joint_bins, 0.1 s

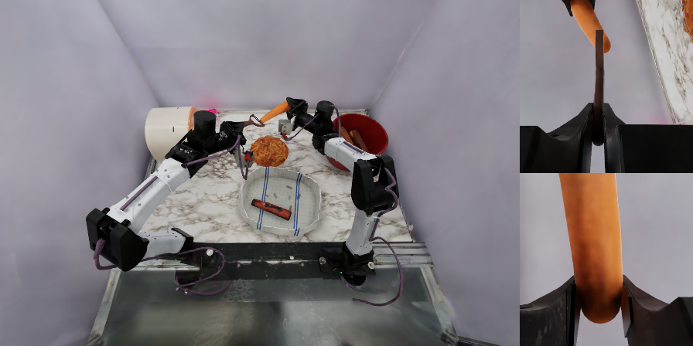R joints 18 115 83 28 -35 -89, 553 -51 260, 59 80 -6, 10 1 100, 36. L joints -24 73 64 -12 21 98, 380 111 305, 65 -68 -35, -24 26 -94, 10. Camera -110 16 853, 49 3 -87, 7 -100 0

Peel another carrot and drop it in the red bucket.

128 128 128 129 128 130 0 131 119 103 160 132 123 0
